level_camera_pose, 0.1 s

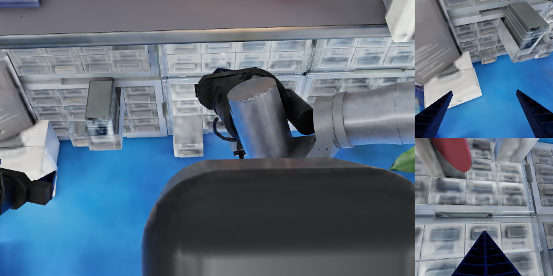R 23 712 617, -17 60 78, -98 0 -21, 0. L -316 762 443, 19 61 77, 97 -2 -23, 103. Camera 944, 0 83 55, 100 0 0
R506678404483560578402500479000 L421690361519561577597498477103

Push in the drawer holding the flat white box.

R507678401483559579402500479000 L424689363519557580597503475062
